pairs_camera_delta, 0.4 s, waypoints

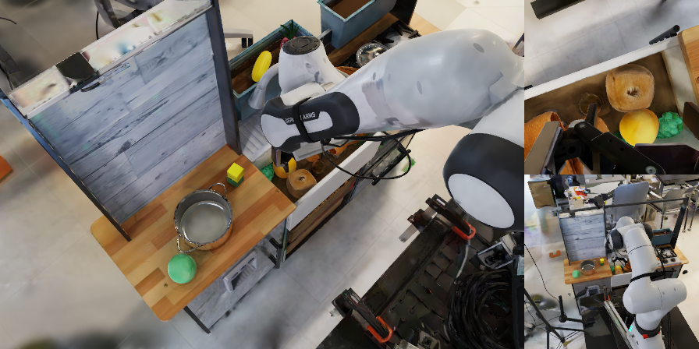R 100 -25 1027, 9 60 80, -92 36 -17, 89. Camera 944, 0 -45 -89

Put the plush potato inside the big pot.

position x=+1 y=+3 z=+19 rotation rx=-0.7 ry=-0.2 rz=-0.1 grip=+1
